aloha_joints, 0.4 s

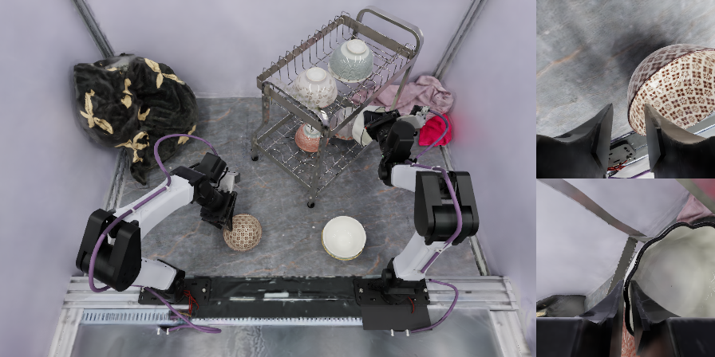R joints -1 100 47 48 -1 54, 504 -281 180, 100 1 -7, -5 -58 -81, 6. L joints -25 81 49 -49 14 -8, 182 168 62, 3 -31 -95, -31 -91 28, 31. Camera -170 9 954, 50 3 -87, 1 -100 -3
[-0.432, 1.409, 0.862, -0.858, 0.251, -0.141, 0.35, -0.023, 1.746, 0.822, 0.842, -0.014, 0.937, 0.06]

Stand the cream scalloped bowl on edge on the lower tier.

[-0.432, 1.409, 0.862, -0.858, 0.251, -0.141, 0.36, 0.026, 1.725, 0.904, 0.638, 0.052, 0.841, 0.00]
